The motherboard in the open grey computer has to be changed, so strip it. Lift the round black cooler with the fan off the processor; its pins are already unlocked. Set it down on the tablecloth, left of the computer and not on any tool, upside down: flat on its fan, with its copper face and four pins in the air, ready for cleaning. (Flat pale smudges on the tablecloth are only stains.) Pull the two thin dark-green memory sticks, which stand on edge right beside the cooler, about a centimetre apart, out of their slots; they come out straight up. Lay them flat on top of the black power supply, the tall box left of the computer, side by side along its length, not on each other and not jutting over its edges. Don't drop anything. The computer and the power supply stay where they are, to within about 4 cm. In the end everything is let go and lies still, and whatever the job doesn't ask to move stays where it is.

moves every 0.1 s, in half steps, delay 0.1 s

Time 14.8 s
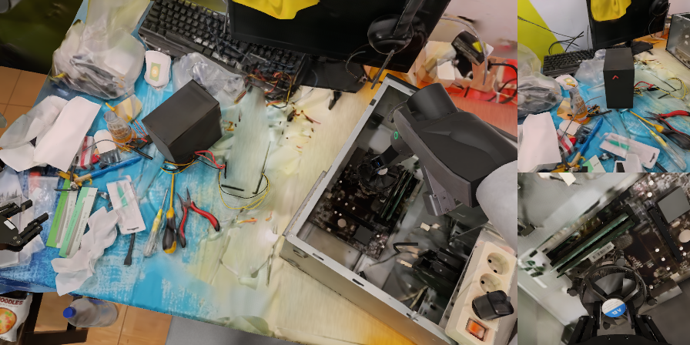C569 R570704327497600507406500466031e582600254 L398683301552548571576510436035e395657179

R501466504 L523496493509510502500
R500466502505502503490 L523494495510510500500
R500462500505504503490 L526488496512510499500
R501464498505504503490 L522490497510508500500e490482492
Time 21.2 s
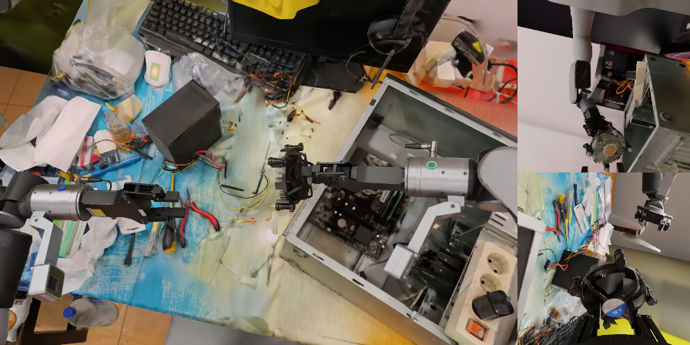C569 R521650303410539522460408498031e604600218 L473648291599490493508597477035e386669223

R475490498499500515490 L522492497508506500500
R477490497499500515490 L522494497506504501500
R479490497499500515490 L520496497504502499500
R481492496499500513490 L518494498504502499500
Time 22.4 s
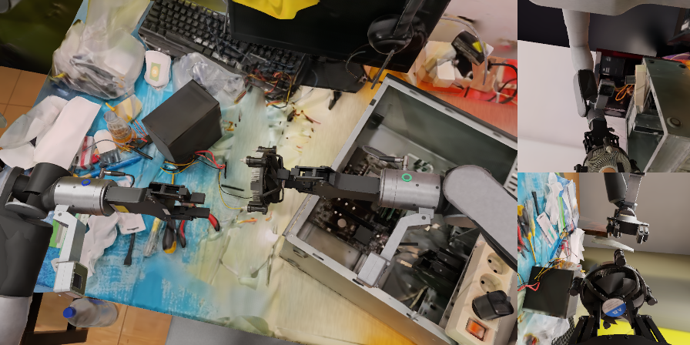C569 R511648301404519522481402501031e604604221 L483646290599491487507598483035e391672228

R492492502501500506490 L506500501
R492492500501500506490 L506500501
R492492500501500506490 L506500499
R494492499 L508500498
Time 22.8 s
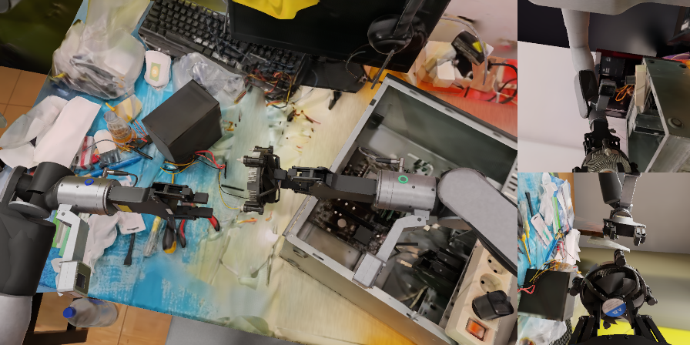C569 R509648301404516522484401501031e604604222 L484646290599491487507598483035e391673229

R494492501501500504490 L508500498
R494490501499500506490 L508498498
R492490500499500506490 L506498499
R494492501 L506498499
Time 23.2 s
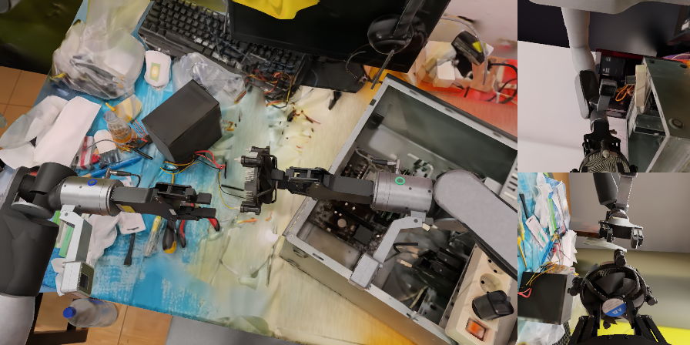C569 R508648301403513522487401502031e604605223 L485646290599491487507598483035e392673229

R494490501501500506490 L508500498
R492490502501500506490 L508500498
R494492499 L508498498
R494492499501500504490 L506498499
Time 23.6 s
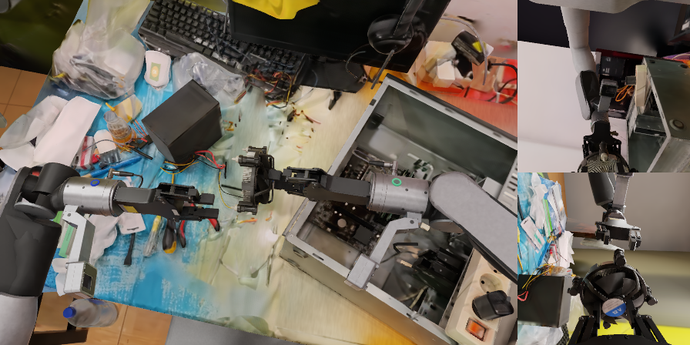C569 R507647301403511522489401502031e603606223 L486646289599491487507598483035e393674229

R496492501 L504498499
R499492502
R500492502
R500492502
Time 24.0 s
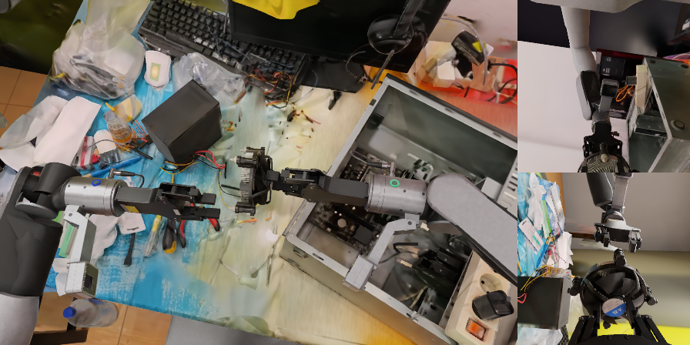C569 R506647300403510522490400502031e603606223 L486646289599491487507598483035e394674229

R500494502
R500496502
R500496502
hold
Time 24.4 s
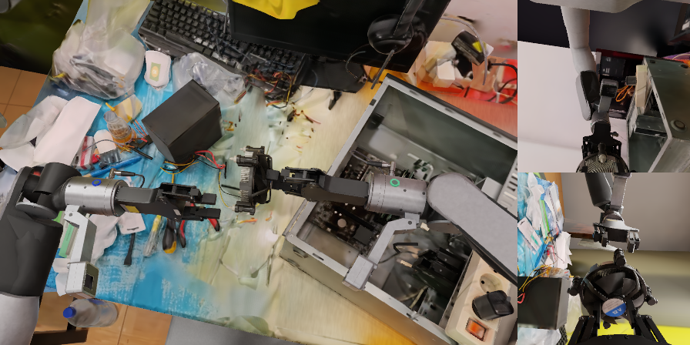C569 R506647300403509522491400502031e603606223 L487645289599491487506598483035e394674229

hold
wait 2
L512500497
L521500493
L523498493
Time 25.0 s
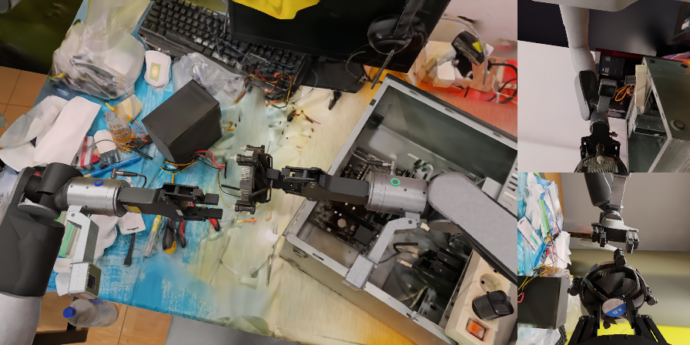C569 R506646301403509522491400502031e603606223 L488646289599492487506598483035e395674229

L521496495
L519496495
L518496496501498498500
L516498498
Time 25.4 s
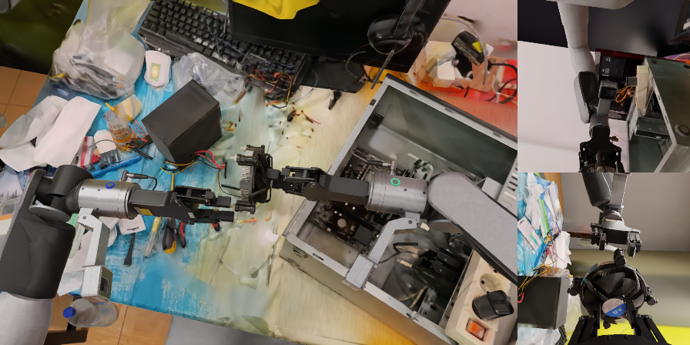C569 R506646301403509522491400502031e603606223 L492645288599492487506598484035e398676229

L514496499e504502501
L514498497e499500504
L512498497
L510498498
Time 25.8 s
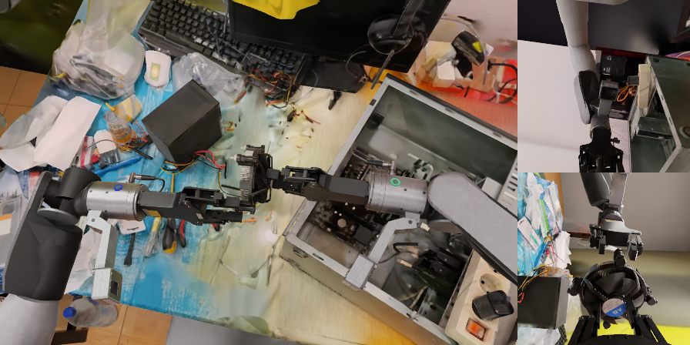C569 R506646301403509522491400502031e603606223 L495645288599491488507598484035e400677228

L510498498
L510498498
L506498501
L506498501
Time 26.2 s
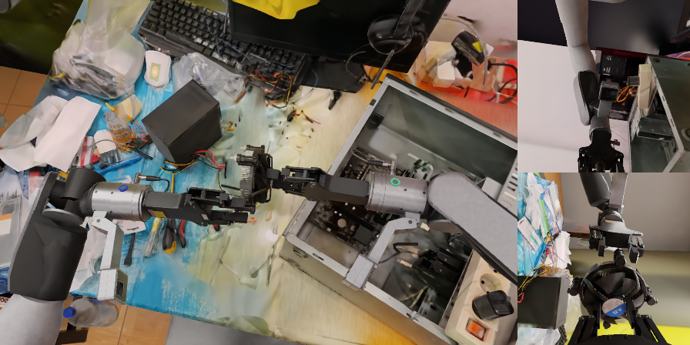C569 R506646301403509522491400502031e603606223 L497645287599491488507598484035e402678228

L508498500
L510498498
L508498498
L508500498
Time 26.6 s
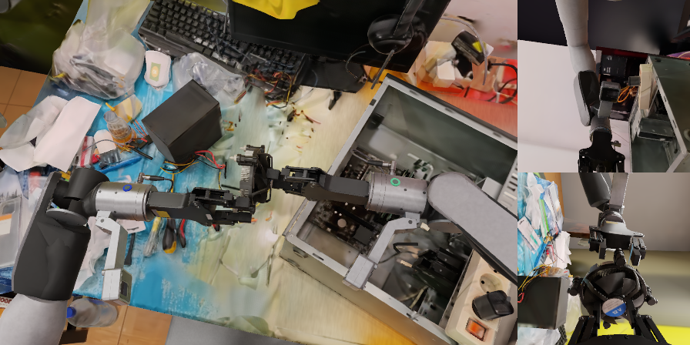C569 R506646301403509522491400502031e603606223 L499645287599491488507598484035e403678229

L508500500
L510498498e495498505
L510498498e493496506
L504500499
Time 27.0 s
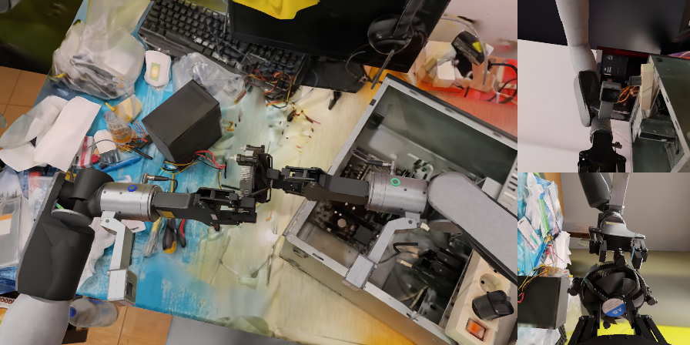C569 R506646301403509522491400502031e603606223 L501644287599491488507598484035e404678229

L500500500500500500465
L498500500500500500465
L500500500498500500479
L500502500498500500488
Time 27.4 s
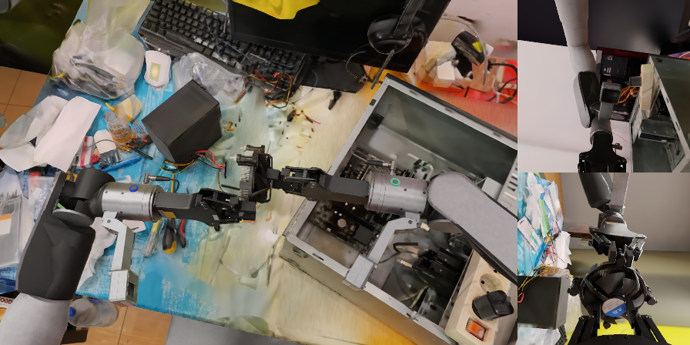C569 R506646301403509522491400502031e603606223 L501644287599491488507598484013e403678229

L500502500500500500488
L500502500500500500488
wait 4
R500500500500500500515
R500500500500500500515
R500500500500500500512
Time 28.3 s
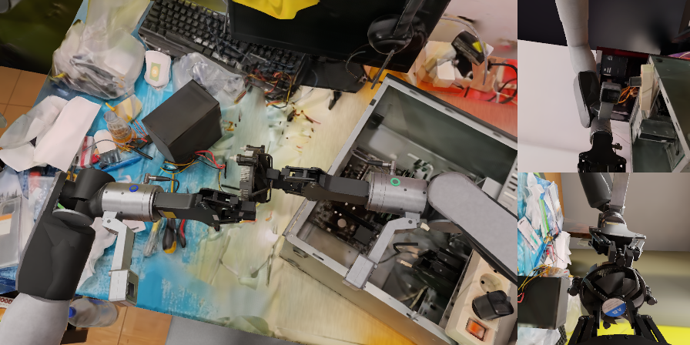C569 R506646301403509522491400502036e603606224 L501645287599491488507598484013e403678229

L500496500
R500504500 L500494500
R500504500 L500496500
L500496500
L500496500
hold
R512502497 L489504498503502503490
R524500496 L479510499506504509490
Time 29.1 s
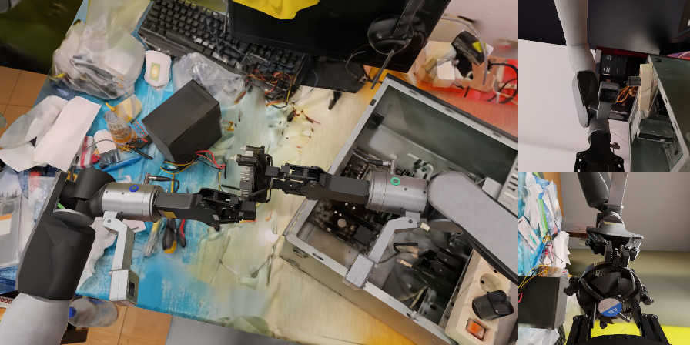C569 R506646301403509521491400502044e603606223 L501645287599491488507598484013e402678230

R533496499 L475516500507504513490
R523496501 L482512502506502509490
R523498501500502500465 L487516499509506512490
R526498498500502498465 L489522496510508518490
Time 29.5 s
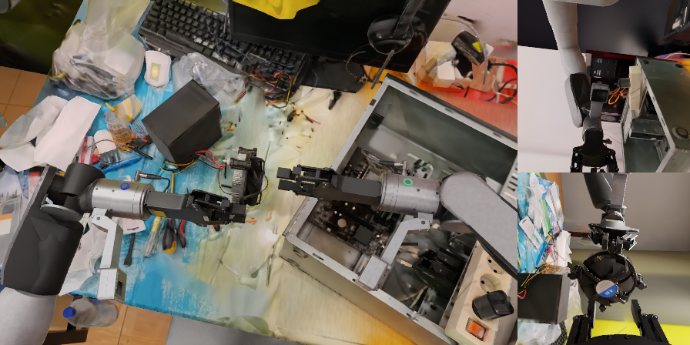C569 R511646300403509521491400502038e604606221 L497647286599498484500599488013e397675232

R533498499500502498476 L489526496513508522490
R523500501500502498494 L493518497509506514490
R522502505499504494500 L493516496509506512490
R526506504495504489500 L490522494510508518490
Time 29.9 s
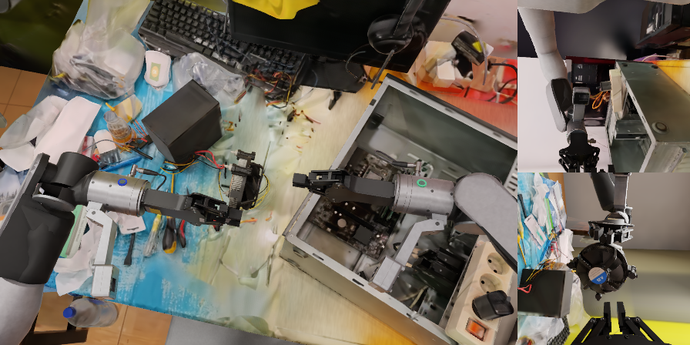C569 R516646300403511522489401503007e605606218 L496651286597511480488599495013e392671238

R532504505495504487500 L488524494513508522490e461464534
R522500505498504492500 L493514497509506514490e469470526
R522502507498504490500 L493518497508506515490
R526508506494506485500 L491524496510508518490
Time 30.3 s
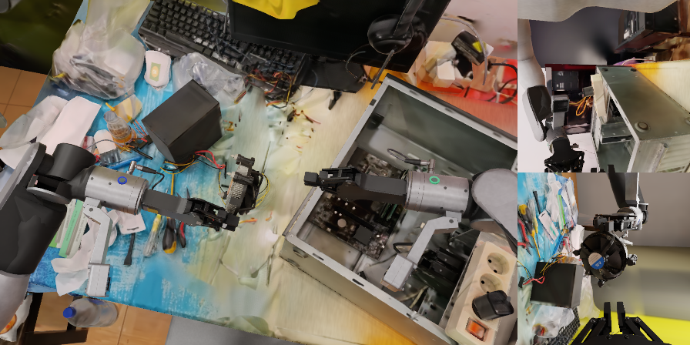C569 R520647301405520524481402506007e605604216 L494655284594524476476597503013e386666243

R529506510496506484500 L489526496513508520490
R519500504498504490500 L491514498509506512490
R520502506495504489500 L493514496509506512490e475466524
R524506507494504485500 L490522494512508518490e470458530
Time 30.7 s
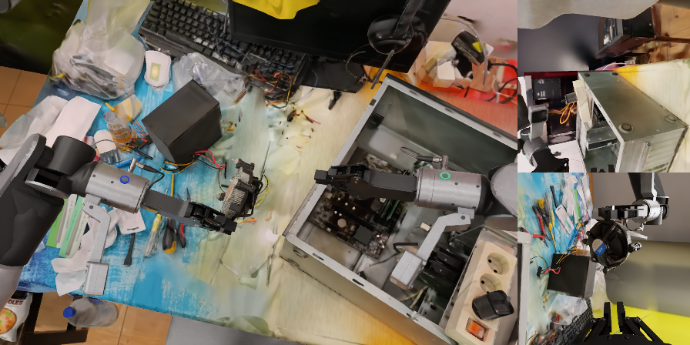C569 R525649302408530526472405510007e606602214 L492659284590535473466594511013e384662247

R529506508496506484500 L486528495514508524490
R520504506498504490500 L491516498509506514490
R520504506498504490500 L493514497509506512490
R526508506494504485500 L489522496510508518490e484464526
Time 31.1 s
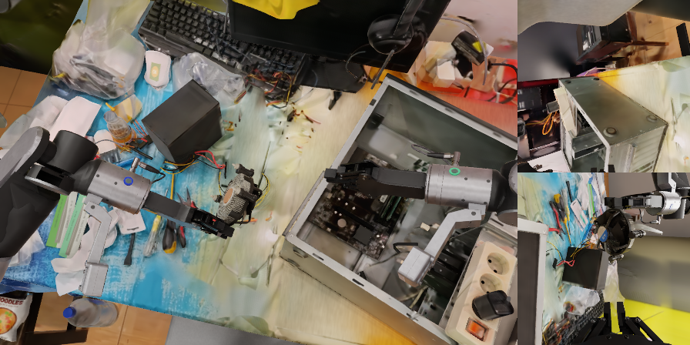C569 R529650303412539528463408514007e606600212 L491663282583548472456588520013e380656252

R529506508494506483500 L488524494513508522490e481454531
R518502506497504488500e503506493 L490516500509506514490
R518502506498504490500e503508493 L491516498509506514490
R524506505495504489500 L489522498510506518490
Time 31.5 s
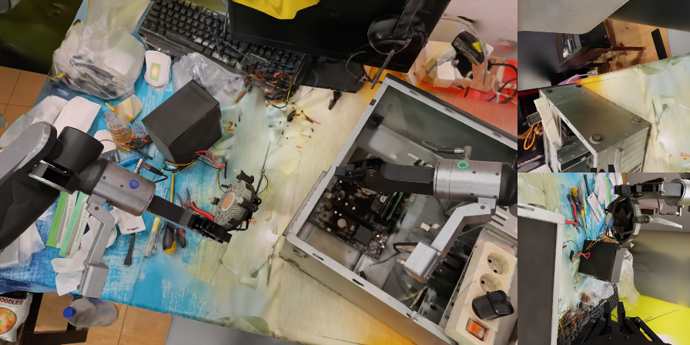C569 R534652304418549529454413519007e606599212 L489667281576559472448581528013e377649257

R529508508494506483500 L489522496513508520490e492460529
R518502506497504488500 L493514497509506512490e489460523
R518502506497504488500 L490516500509506514490
R524508505494504485500 L487522499513508520490
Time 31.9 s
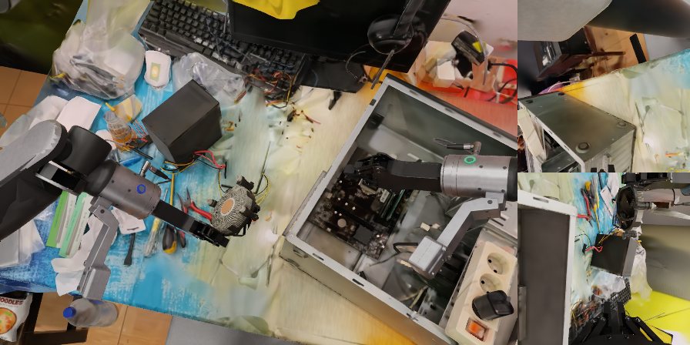C569 R539653305424558530447418523007e605598211 L487671280567569472441572536013e377644261

R527506508494504485500e500502502 L489522496513508520490
R518504508498504490500e502508500 L495512497509506512490e497468521
R518504506498504490500 L495514497509506512490e497462523
R526510504494506485500 L486522501513508520490
